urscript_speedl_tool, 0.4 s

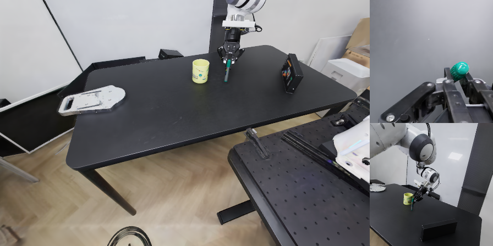R 212 371 729, -12 80 -59, -98 0 20, 17. Camera 457, -1 73 68, 100 2 0

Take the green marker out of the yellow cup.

speedl(in_tool([0.000, 0.002, 0.000, 0.00, 0.00, 0.00]), a=5)
rq_move(255)
